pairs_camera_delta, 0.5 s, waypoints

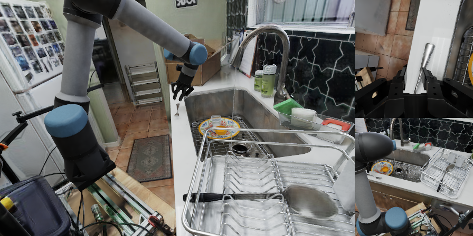R 3 -116 1017, -33 74 58, 92 14 36, 25. Camera 692, -13 -87 -47

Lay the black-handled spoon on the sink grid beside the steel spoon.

position x=-14 y=-25 z=-19 rotation rx=+3.4 ry=-9.9 rz=-22.3 grip=+1
